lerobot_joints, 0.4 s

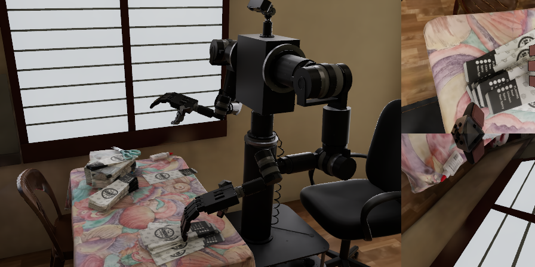R joints 95 -78 -132 -109 -90 86 63, 353 -473 239, 93 1 -38, 1 -100 0, 117, tips -37 84 167, 68 210 227, 65 238 202, 65 258 170. L joints 91 86 83 94 135 29 47, 418 392 64, 17 -82 -55, -72 -48 49, 117, tips -32 -92 164, 54 -217 211, 48 -243 186, 46 -261 153. Camera 947 1677 957, -32 -88 -34, -94 34 0
{"right_j1.pos": 95.1, "right_j2.pos": -78.3, "right_j3.pos": -132.5, "right_j4.pos": -108.6, "right_j5.pos": -90.4, "right_j6.pos": 86.3, "right_j7.pos": 62.8, "right_grip.pos": 100, "right_thumb_x.pos": -37.1, "right_thumb_y.pos": 84.3, "right_thumb_z.pos": 167.5, "right_index_x.pos": 67.9, "right_index_y.pos": 210.1, "right_index_z.pos": 226.7, "right_middle_x.pos": 65.2, "right_middle_y.pos": 238.2, "right_middle_z.pos": 202.2, "right_ring_x.pos": 65.3, "right_ring_y.pos": 257.5, "right_ring_z.pos": 169.9, "left_j1.pos": 91.5, "left_j2.pos": 86.3, "left_j3.pos": 82.8, "left_j4.pos": 94.2, "left_j5.pos": 135.4, "left_j6.pos": 29.3, "left_j7.pos": 47.0, "left_grip.pos": 96, "left_thumb_x.pos": -32.4, "left_thumb_y.pos": -92.1, "left_thumb_z.pos": 163.5, "left_index_x.pos": 53.5, "left_index_y.pos": -216.7, "left_index_z.pos": 210.7, "left_middle_x.pos": 48.4, "left_middle_y.pos": -243.3, "left_middle_z.pos": 185.6, "left_ring_x.pos": 45.8, "left_ring_y.pos": -260.5, "left_ring_z.pos": 152.8}

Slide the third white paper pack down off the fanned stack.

{"right_j1.pos": 95.1, "right_j2.pos": -78.3, "right_j3.pos": -132.5, "right_j4.pos": -108.6, "right_j5.pos": -90.4, "right_j6.pos": 86.3, "right_j7.pos": 62.8, "right_grip.pos": 100, "right_thumb_x.pos": -37.3, "right_thumb_y.pos": 84.5, "right_thumb_z.pos": 166.9, "right_index_x.pos": 67.8, "right_index_y.pos": 210.1, "right_index_z.pos": 226.7, "right_middle_x.pos": 64.9, "right_middle_y.pos": 238.1, "right_middle_z.pos": 202.2, "right_ring_x.pos": 64.8, "right_ring_y.pos": 257.4, "right_ring_z.pos": 169.9, "left_j1.pos": 90.1, "left_j2.pos": 90.1, "left_j3.pos": 83.2, "left_j4.pos": 92.9, "left_j5.pos": 138.9, "left_j6.pos": 28.9, "left_j7.pos": 47.4, "left_grip.pos": 96, "left_thumb_x.pos": -32.2, "left_thumb_y.pos": -92.2, "left_thumb_z.pos": 163.4, "left_index_x.pos": 53.2, "left_index_y.pos": -216.6, "left_index_z.pos": 210.6, "left_middle_x.pos": 48.2, "left_middle_y.pos": -243.3, "left_middle_z.pos": 185.6, "left_ring_x.pos": 45.8, "left_ring_y.pos": -260.5, "left_ring_z.pos": 152.8}
